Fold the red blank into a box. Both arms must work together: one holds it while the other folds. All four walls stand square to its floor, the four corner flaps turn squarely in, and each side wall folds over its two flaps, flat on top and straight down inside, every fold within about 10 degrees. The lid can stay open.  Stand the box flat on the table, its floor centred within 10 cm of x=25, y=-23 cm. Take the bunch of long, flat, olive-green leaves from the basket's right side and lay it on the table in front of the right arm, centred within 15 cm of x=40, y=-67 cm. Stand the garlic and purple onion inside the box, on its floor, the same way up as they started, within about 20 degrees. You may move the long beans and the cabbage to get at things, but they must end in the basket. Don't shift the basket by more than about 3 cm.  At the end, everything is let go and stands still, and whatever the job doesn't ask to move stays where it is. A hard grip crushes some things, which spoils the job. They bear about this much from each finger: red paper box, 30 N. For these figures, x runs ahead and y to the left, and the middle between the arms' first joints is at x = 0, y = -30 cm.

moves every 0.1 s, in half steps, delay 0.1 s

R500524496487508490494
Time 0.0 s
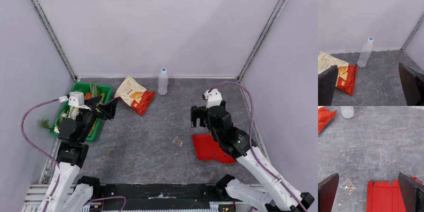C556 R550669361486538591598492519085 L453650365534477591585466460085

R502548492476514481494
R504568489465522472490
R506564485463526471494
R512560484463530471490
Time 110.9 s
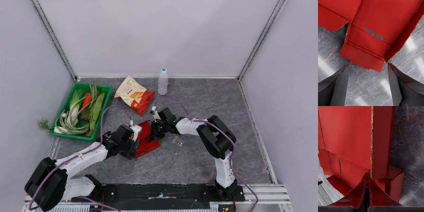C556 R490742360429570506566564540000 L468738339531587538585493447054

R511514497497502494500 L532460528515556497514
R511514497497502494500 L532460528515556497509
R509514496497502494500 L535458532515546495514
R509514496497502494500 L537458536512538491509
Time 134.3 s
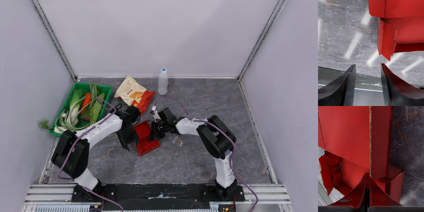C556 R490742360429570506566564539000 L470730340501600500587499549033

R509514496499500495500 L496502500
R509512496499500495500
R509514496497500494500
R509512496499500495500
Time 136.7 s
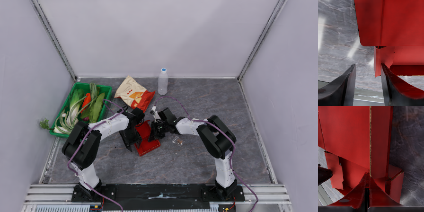C556 R490742360429570506566564539000 L472740343496600498587504550033

R509512496499500495500 L515520502502498497500
R509512496499500495500 L511518497
R509514496500500493500 L512512495
R509512496499500495500 L513506498
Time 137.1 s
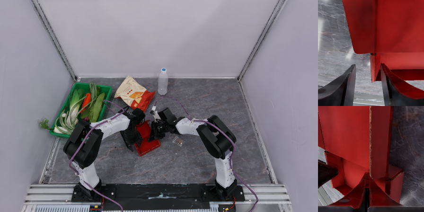C556 R490742360429570506566564539000 L473742344497600498587503550033

R509512496499500495500 L514504499502502497500
R509512496499500495500 L509506496
R509512496499500495500 L504508493502500497500
R509514496500500493500 L504510493501500498493
R509512496499500495500 L506510494501500498493
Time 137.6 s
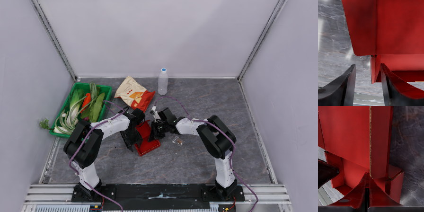C556 R490742360429570506566564539000 L473743344497600498586504550033

R509512496499500495500 L513506501504500498484
R509512496499500495500 L515506502504500498489
R509514496499500495500 L513506501502500497492
R509514496499500495500 L512506500
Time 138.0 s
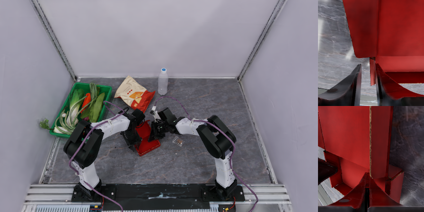C556 R490742360429570506566564539000 L473743344497600498586503550017

R509514496500500493500 L512504500
R509514496497500494500 L512504500
R509512496499500495500 L512502500
R509512496499500495500 L510502499
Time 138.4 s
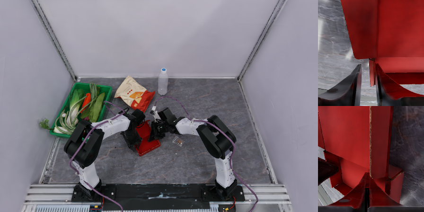C556 R490742360429570506566564539000 L473744344497600498587503550017

R509512496499500495500 L508502498
R509514496499500495500 L505502499
R509514496499500495500
R509514496500500493500
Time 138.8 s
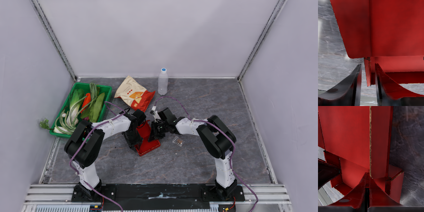C556 R490742360429570506566564539000 L474744344498600499587502550017

R509514496499500495500
R509514496497500494500
R509514496497500494500
R509512496499500495500
R509512496499500495500 L498500499500500500492
R509512496499500495500 L498500499500500500492
R509512496499500495500 L498500499500500500486
